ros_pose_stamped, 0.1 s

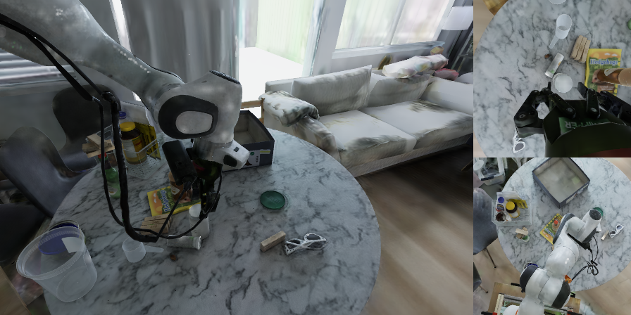R 527 -189 105, -22 13 -97, 50 87 0, 69. Camera 231 -515 567, 67 47 -57, 57 -82 0
pose: {position: {x: 0.5275, y: -0.1887, z: 0.1050}, orientation: {x: -0.255, y: -0.958, z: -0.034, w: 0.124}}
gripper: {position: 0.0691}

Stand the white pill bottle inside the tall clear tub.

pose: {position: {x: 0.5265, y: -0.1888, z: 0.1008}, orientation: {x: -0.254, y: -0.959, z: -0.034, w: 0.122}}
